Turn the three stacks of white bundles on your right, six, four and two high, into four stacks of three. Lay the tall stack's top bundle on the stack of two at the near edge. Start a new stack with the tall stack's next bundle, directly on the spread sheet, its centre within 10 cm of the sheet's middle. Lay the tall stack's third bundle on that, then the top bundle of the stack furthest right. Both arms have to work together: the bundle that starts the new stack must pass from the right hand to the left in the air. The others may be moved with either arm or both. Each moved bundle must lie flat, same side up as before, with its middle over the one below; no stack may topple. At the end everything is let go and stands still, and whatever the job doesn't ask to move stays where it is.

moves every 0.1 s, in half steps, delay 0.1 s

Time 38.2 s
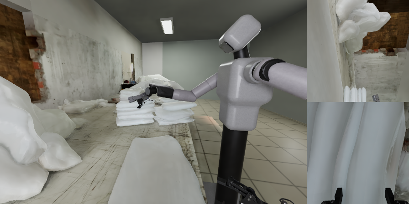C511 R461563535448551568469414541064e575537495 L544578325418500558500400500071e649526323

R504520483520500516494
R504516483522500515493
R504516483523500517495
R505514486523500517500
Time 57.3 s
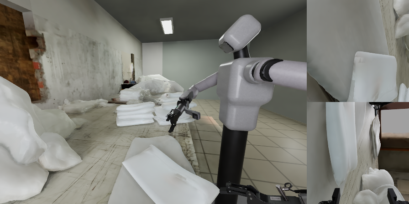C511 R522568418449529419478405479070e597529538 L551584321431551552459414531069e658512323

R504494516503500497500 L510492491
R504488516 L509488494
R503480514 L507484496
R503474512 L507480494
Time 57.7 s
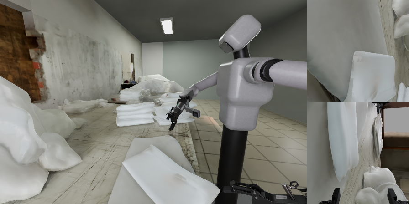C511 R523566420449531420477405478070e598527540 L552582320431551552459414531069e659510323

R502474508 L507478494
R503472505 L507478494
R503474505 L507480496
R501484504 L505490497
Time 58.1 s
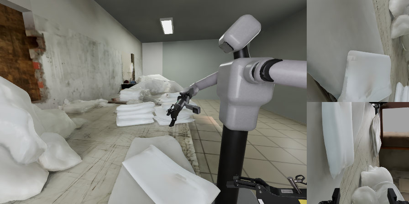C511 R523561422449531419477405478070e599525542 L554577319431551552459414531069e660508324

R499494502
hold
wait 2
R491504506502504501500e500500498
R460514522509510502500e493500496
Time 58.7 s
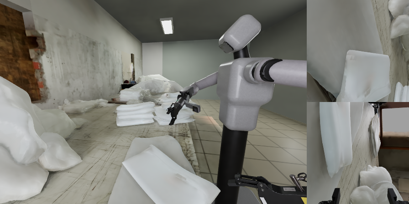C511 R522560423448531420477405478070e599524542 L554576319431551551459414531070e660507324

R419524549516520500500e485500491
R377526578523532501500e476496487
R350524608525542500500e469494483
R333518639529552499500e464492478
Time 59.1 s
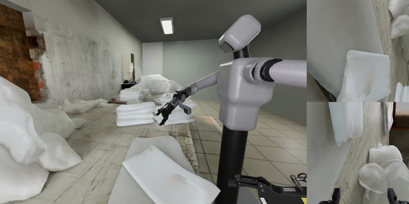C511 R501566438434542438471409469070e595523539 L554576319431551551459414531070e660507324

R326508669528562495500e459490475
R334494688525566492500e455486470
R355484703519572487500e453482468
R383472710513576484500e452478466
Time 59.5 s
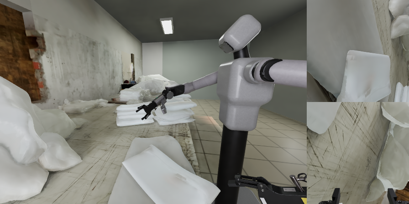C511 R472568471419555478452418470070e588521535 L554576319431551551459414531070e660507324

R419468706506578482500e454476464
R453470691497578480500e455474462
R483476665488576478500e457472461
R509480636482572478500e459470461
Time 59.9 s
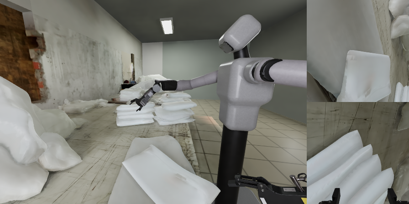C511 R458564516433569527430429507070e578516527 L554576319431551551459414531070e660507324

R528486602476568477500e464470462
R538492571474562480500e468470465
R542496543473554482500e473472467
R538498521474544486500e479476472
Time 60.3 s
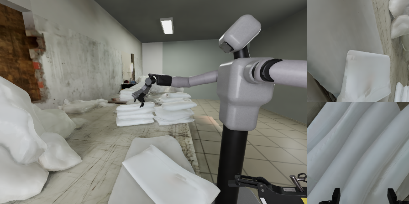C511 R465563532458583537431444547070e572511521 L554576319431551551459414531070e660507324

R531498509477536489500e484480475
R523500501484526492500e487484481
R512498499490516494500e491490488
R506498499495506497500e496496493
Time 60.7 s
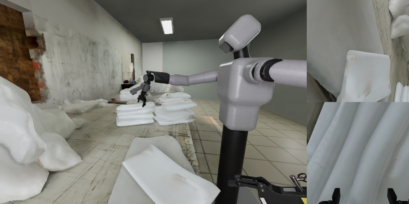C511 R471563533473591532441458569070e569507517 L554576319431551551459414531070e660507324

hold
hold
hold
hold
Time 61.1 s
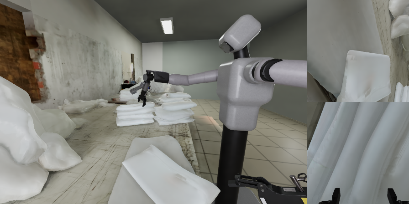C511 R472562533474591532442459570070e569507516 L554576319431551551459414531070e660507324

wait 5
R500510500
R500518500
R500524498
R500526498
R501526498500498500500
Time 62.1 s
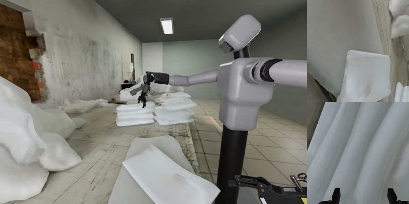C511 R472566534474591532442459570070e569509516 L554576319431551551459414531070e660507324

R501524498
R501524498
R500524498e503502503
R499524496500496500500e503500503
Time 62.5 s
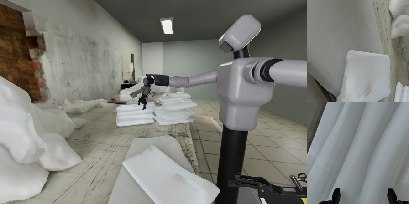C511 R472571533474591531442459570070e569511516 L554576319431551551459414531070e660507324

R502518508
R503516503
R504514501
R506512490
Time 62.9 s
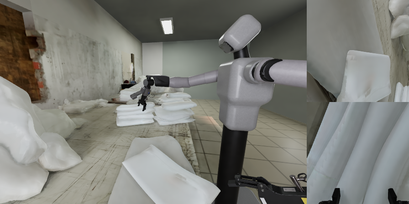C511 R471573533472591532441458569070e570511516 L554576319431551551459414531070e660507324

R509512477
R510514473502500501500
R508518473505498505500
R505522480513498509500
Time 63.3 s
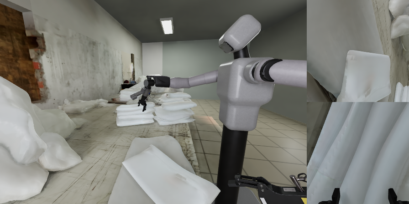C511 R472573531470589534443455568071e571513517 L554576319431552551459414531070e660507324

R504524483518498514500
R504526483521498517500
R506524482523498517500
R506524482520498516495
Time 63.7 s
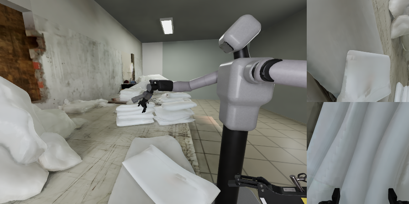C511 R471574530460578548450437560071e575522518 L554576319431552551459414531070e660507324

R503524481516498517495
R503522479516498517491
R504522476519498518493
R502522475519498518491
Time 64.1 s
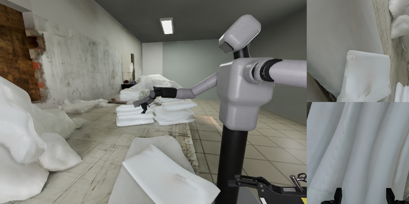C511 R471574528448559561461420545062e581537512 L554576319431552551459414531070e660507324

R503522479519498518494
R503520481518500516493
R503520481518500514495e528550439
R502520483520498516495e529546435
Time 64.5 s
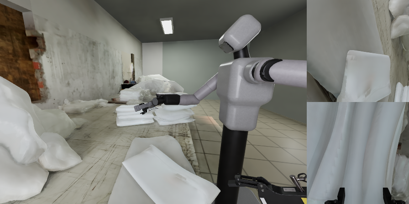C511 R470574526440540569474408530054e586546503 L554576319431552551459414531070e660507324

R504524484519498518500
R506522490510500508500
R506522490
R502508493500500498500
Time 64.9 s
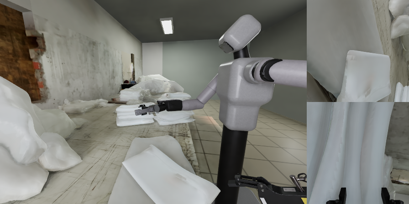C511 R470575525437527573482404521052e589552495 L554576319431552551459414531070e660507324

R503498495500500500500
R501490496502500501500
R501484496505498503500e507506488
R500488500495498495505e501500504
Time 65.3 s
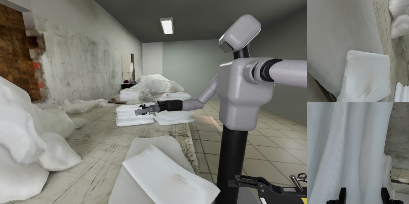C511 R470572525436524573483403518052e589551496 L554576319431552551459414531070e660507324

R502504501480500484506
R498488507487500491500
R496486507492500494500
R499494504487500491500e493492506
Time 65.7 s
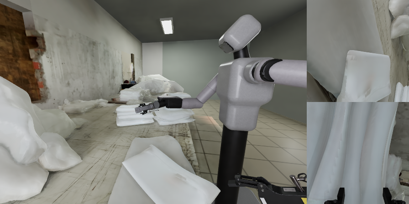C511 R471574525440539570474408529057e588550498 L554576319431552551459414531070e660507324

R498488507487500491500e490492502
R499492502488500493500
R496492501490498492507
R497492505490498492507
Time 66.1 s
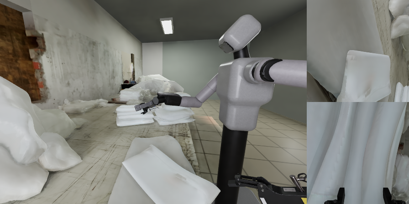C511 R472574526443548566468412536058e587549500 L554576319431552551459414531070e660507324

R496490507490500492505e489492497
R497490505492500492500e489494490
R498496500490500492507
R499496502490498492506
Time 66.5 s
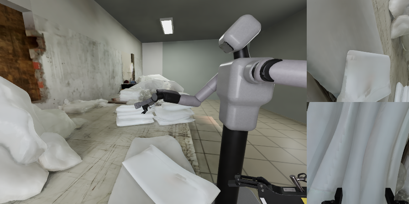C511 R472574527447557562462418543066e585547501 L554576319431552551459414531070e660507324

R498494507490500492500
R498492509490500492500
R497492505492500494500e490492494
R497494505e496498491
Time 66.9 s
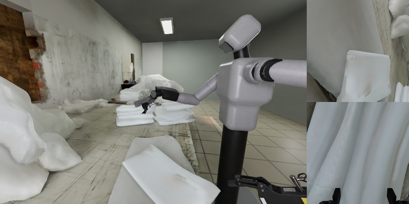C511 R472573529450564558458423548069e583545502 L554576319431552551459414531070e660507324

R497500497
hold
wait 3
R498498500492498494500
R496496501482500486500
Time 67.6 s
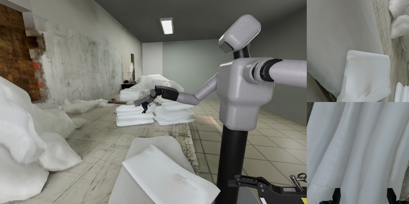C511 R472574527451568555455426551069e581542501 L554576319431552551459414531070e660507324

R494486510479502483500
R492482510482500484500
R493484512482500484500
R494488510479502483500
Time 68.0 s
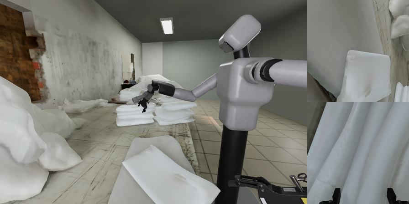C511 R471573528460579546447439559069e576536503 L554576319431552551459414531070e660507324

R494496508489502490500
R495504503
R500520498
R502522500
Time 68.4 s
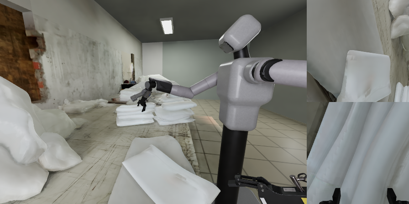C511 R470573529465584541445446563069e572530503 L554576319431552551459414531070e660507324

R504516499e504502507
R506514499e504502509
R508512490
R510512481
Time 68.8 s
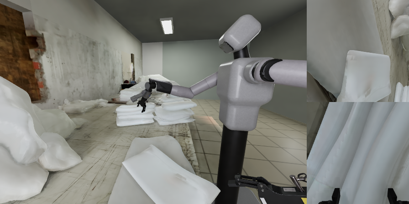C511 R470574529464584541445445563071e573531503 L554576319431552551459414531070e660507324

R510512481
R509512479
R509512477
R509512477
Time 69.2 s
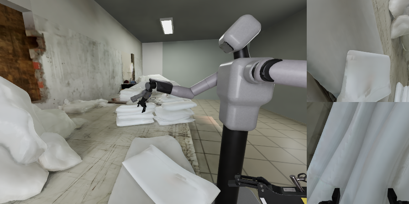C511 R471573527464584541445445563071e573531503 L554576319431552551459414531070e660507324

R507512480
R507512480e504502507
R509512479e504502509
R509510485
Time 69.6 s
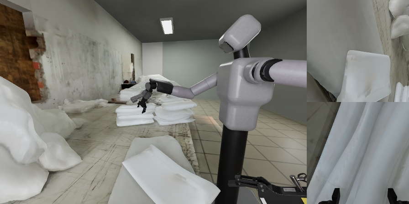C511 R471574523464584541445445563071e573532503 L554576319431552551459414531070e660507324

R507512488
R507512488
R508512484
R508512484
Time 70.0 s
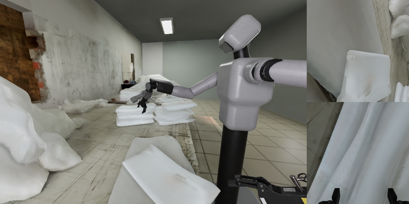C511 R472574522464584541445445563071e573532503 L554576319431552551459414531070e660507324

R507512486
R507512488
R508512490
R506512492
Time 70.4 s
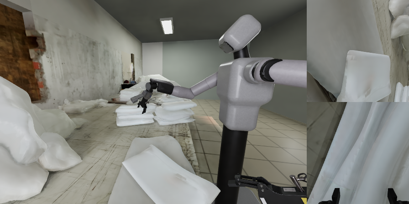C511 R472574521464584541445445563071e574532503 L554576319431552551459414531070e660507324

R505506495503500503500
R503500495510500508500
R504494499515500511500
R502488500516500513500
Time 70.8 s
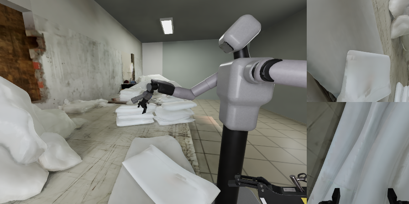C511 R472573520461580545447441561071e575534503 L554576319431552551459414531070e660507324

R502496500508500508500
R502504500
R502504501
R500502502
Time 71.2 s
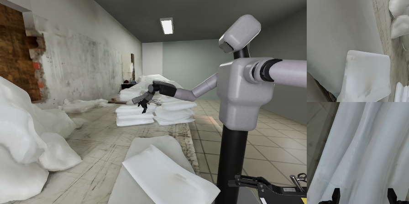C511 R472572520457576549450435558071e577537503 L554576319431552551459414531070e660507324

hold
R499506504510500508500
R497510505520500516500
R501518498523500519500
R501520496523498519500
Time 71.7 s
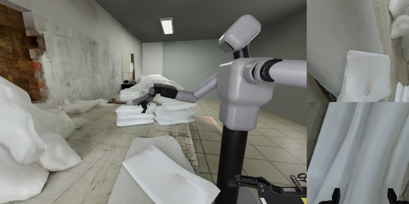C511 R471572521450565558458424549071e580542501 L554576319431552551459414531070e660507324

R501518496523498519500
R500516498521500517500e532542455
R500512498521500517495e529538450
R501518496519500518495
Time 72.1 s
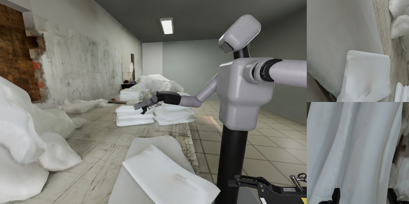C511 R470572522441545567471411534069e586549495 L554576319431552551459414531070e660507324

R501516498521500517494
R500512498523500517500
R498510499523500517495
R498510499521500517500
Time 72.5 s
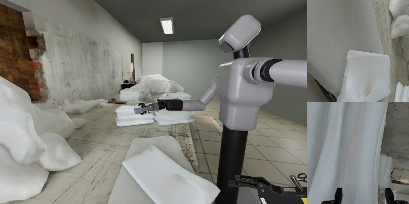C511 R469572523437526573483403520063e590553488 L554576319431552551459414531070e660507324

R500510498521500517495
R500508498521500517500
R500512498511500510460
R500512498502500501461
